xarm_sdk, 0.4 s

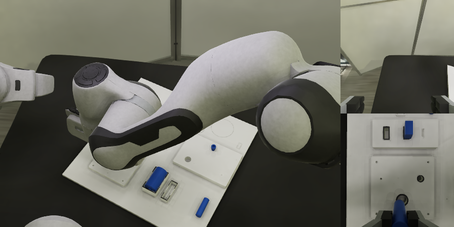R 420 265 72, 0 0 -100, -41 -91 0, 15. L 518 482 209, 71 0 -71, 0 -100 0, 76. Camera -125 64 955, 61 5 -79, 9 -100 0
right.set_servo_cartesian([420.0, 264.6, 72.4, 179.9, -0.3, -23.9])
right.set_gripper_position(168)
left.set_servo_cartesian([518.0, 481.6, 209.2, 179.9, -45.1, -0.2])
left.set_gripper_position(824)

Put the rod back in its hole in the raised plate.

right.set_servo_cartesian([428.7, 195.7, 92.2, 179.6, 0.0, -24.2])
right.set_gripper_position(0)
left.set_servo_cartesian([517.9, 481.5, 209.1, 179.9, -45.1, -0.2])
left.set_gripper_position(850)
